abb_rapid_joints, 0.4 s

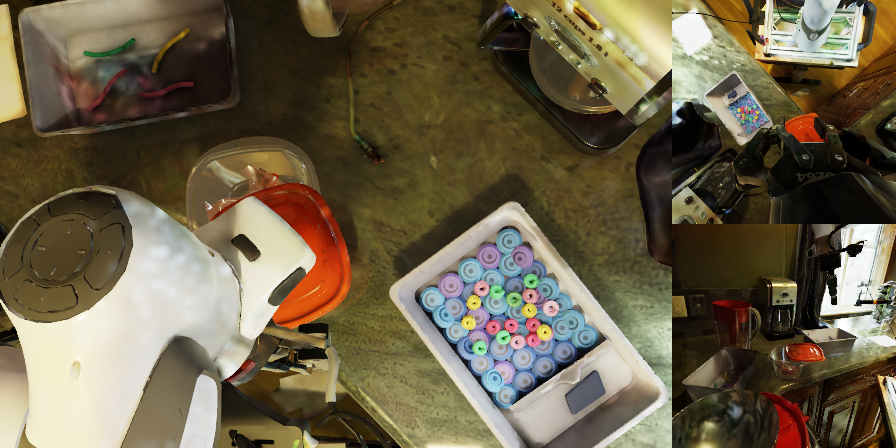R joints -1 -22 -2 -122 -7 87 -7, 379 -54 306, -25 -8 -96, -10 99 -6, 57. Camera 468 -213 999, 5 16 -99, 6 -99 -16
MoveAbsJ [-0.9,-21.7,-2.4,-121.5,-6.9,87.1,-7.4], vmax, fine, tool0;
g_MoveTo 56.6;

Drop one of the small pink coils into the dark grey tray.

MoveAbsJ [-2.9,-20.5,-8.2,-127.6,-9.2,99.8,-17.5], vmax, fine, tool0;
g_MoveTo 35.9;
